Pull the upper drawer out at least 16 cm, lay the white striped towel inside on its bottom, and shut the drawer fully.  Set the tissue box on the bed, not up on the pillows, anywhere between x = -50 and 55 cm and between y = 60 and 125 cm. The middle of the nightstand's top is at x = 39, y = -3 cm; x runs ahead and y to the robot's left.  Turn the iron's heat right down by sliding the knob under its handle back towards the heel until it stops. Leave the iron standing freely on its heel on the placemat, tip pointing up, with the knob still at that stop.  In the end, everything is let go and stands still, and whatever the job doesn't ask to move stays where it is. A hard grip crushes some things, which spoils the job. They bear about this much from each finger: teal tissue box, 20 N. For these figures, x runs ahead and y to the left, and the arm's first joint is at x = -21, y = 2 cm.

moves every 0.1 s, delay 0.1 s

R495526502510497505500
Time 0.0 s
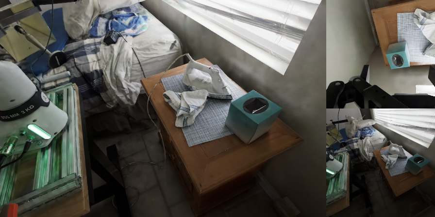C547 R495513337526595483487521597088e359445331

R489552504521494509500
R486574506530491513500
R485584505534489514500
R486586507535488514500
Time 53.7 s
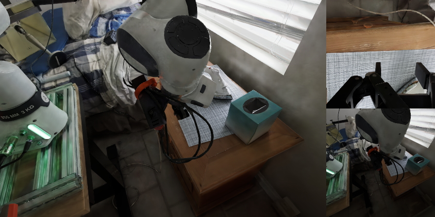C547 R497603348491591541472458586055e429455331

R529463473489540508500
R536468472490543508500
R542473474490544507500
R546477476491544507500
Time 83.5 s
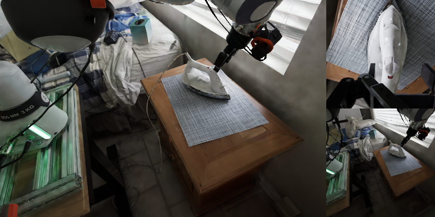C547 R543605393475594524431500428070e461505319

R504505501
R502502501
hold
R500498500
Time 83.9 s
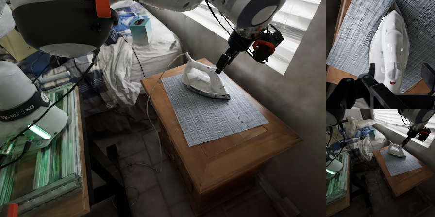C547 R545607393475594524431500428070e462507320

R499498499
R499498498
R499498498
R498498498
R498498499
R498498499
R498498499
R496509502500501500500
R493520506
R491529509500502500500
R492534513500503500500
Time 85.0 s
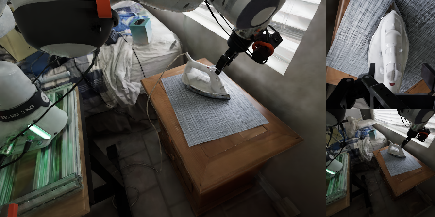C547 R544608393475594523431499428070e462508320

R494535515501504499500
R496534516501504498500
R497533516502504498500
R497531515502504498500
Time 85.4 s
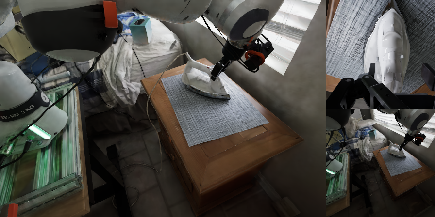C547 R541617394474594522431498427070e462510321

R499523513502504499500
R501516511502504499500
R503509510501504498500
R505506509501504498500
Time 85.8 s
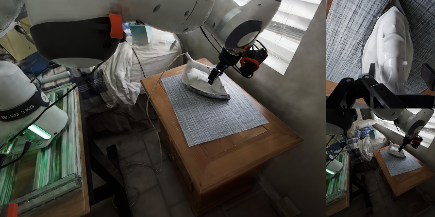C547 R539622396474594523431498427070e463513321

R505505509501504498500
R504505508501504498500
R503505507501503499500
R501505505
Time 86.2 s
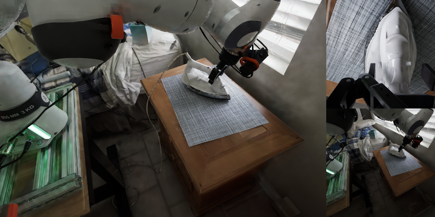C547 R540623397476594523430499429070e463514321

R500504503
R501502501
hold
R501499499
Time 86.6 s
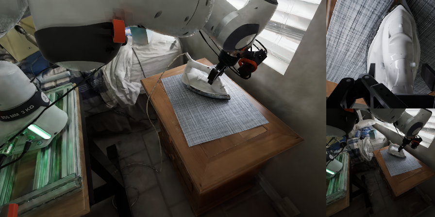C547 R540624398476594524429500430070e463514322

R501498499
R501498499
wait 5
R499499500500500500460
R499499500500500500460
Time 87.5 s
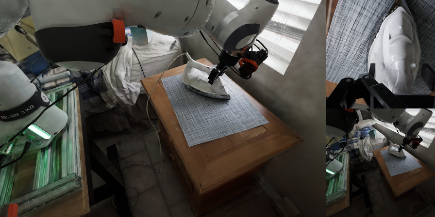C547 R541624398476594524429500430069e463515322

R499499500500500500460
R499499500500500500460
R499499500500500500460
R499499500500500500462
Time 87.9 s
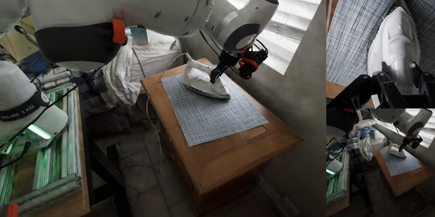C547 R541624398476594524429500430037e463515322

R499499500500500500464
R499499500500500500464
R499499500500500500464
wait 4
R499488500499500499490
R499478500497500497490
R500467499495500495490
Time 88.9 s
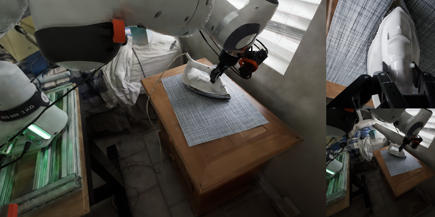C547 R541624398476594524429500430037e463514322

R501458497494500494490
R503451492493500492490
R504449486492501491490
R505451482490501490490
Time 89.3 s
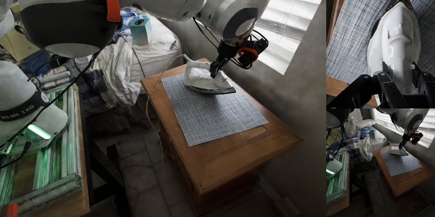C547 R541614398482597517429500429037e462506321

R505453479489501489490
R506459476488501487490
R507464475486501485490
R509468471484501483490
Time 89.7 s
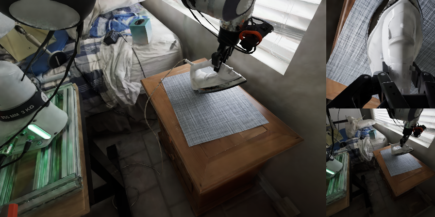C547 R543605393493600506429499429036e459496321

R510470469483500482490
R511470467482500481490
R512469467482500480490e478451520
R511472476486501485490e481460519
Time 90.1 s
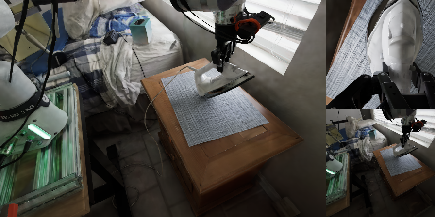C547 R544602386506600493429499429036e456488322

R509475485491501489490
R508477492495501493490
R509480496497500494490
R510483496498500495490
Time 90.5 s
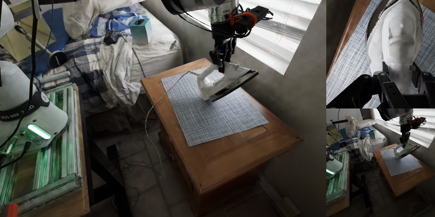C547 R544599382513598484429498430036e453481325

R511484497498500495490
R509485497499500496490
R506488499499500497490
R503493500
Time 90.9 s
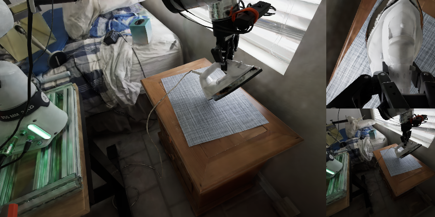C547 R547596381517597483429500430036e452479326

hold
R499503500
R499504500
R499504500
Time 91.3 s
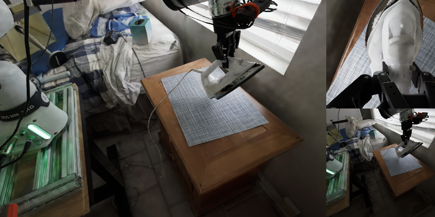C547 R547595381518597482429500430036e451478326

R500502501
R500501502
R501501502
R501501502
R501501502
R501501502
R500509501
R500517501
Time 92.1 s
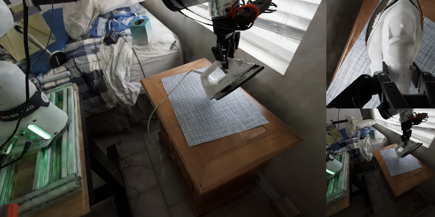C547 R547595381518597482429500430036e451478326

R500521500
R501523499
R502521499
R503518500
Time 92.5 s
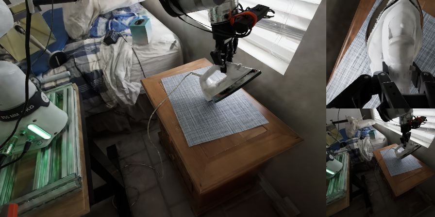C547 R546600380517597484429500430036e452480326

R504513501
R505509501
R503506503498500498490
R500505506496500496490
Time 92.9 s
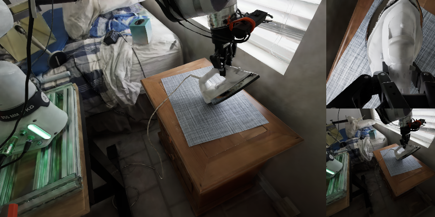C547 R545603380517597483429500429036e453481326

R495504511493500493490
R489502515491501491490
R482502517489501490490
R477501517487501489490
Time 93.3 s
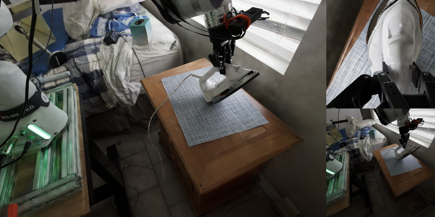C547 R545602384524594478429502429037e453480331

R474502515486501489490
R473503513486501489490
R473504511486501490490
R473505509486501490490
